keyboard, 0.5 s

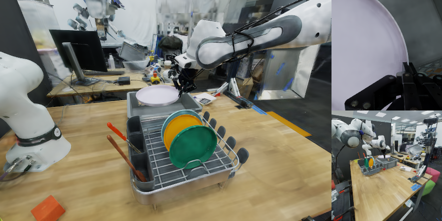R 81 314 642, -24 96 16, 94 27 -20, 3. Camera 496, 1 54 84, 100 -2 0

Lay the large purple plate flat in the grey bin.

> a1 x3
